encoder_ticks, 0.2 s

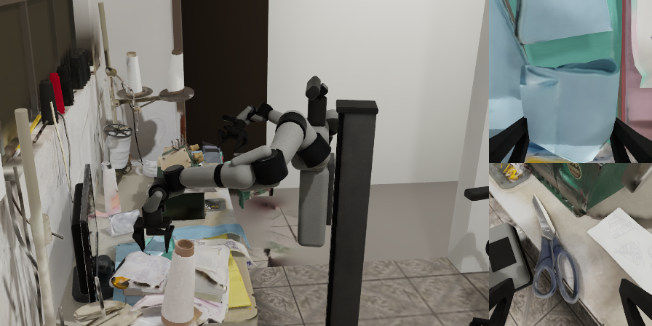R joints 34 70 65 -107 37 17 -96, 405 -429 125, 33 69 -65, 90 -43 0, 89. L joints -51 73 -50 -106 -5 27 -76, 481 351 61, -2 0 -100, -99 -12 2, 66. Torso joints 528. Base. Camera 18 1675 834, 14 -93 -34, -99 -15 0
2437,2845,2791,829,2466,2241,954,89,1470,2884,1480,844,1988,2351,1179,66,528,0,0,2048

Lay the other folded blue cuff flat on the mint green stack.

2437,2845,2791,829,2466,2241,954,89,1468,2888,1468,824,2007,2418,1203,54,528,0,0,2048
